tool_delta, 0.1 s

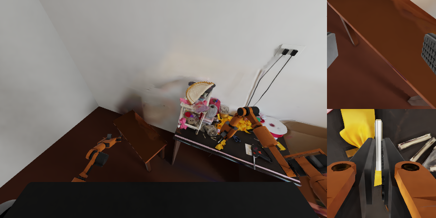R 457 798 449, -1 100 0, -55 0 83, 5. L -397 821 491, -1 68 73, 100 1 0, 73. Base. Camera 863, 0 71 71, 100 0 0

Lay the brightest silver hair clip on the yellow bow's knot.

R489490502500500482497 L500500500500500500500 B500500500
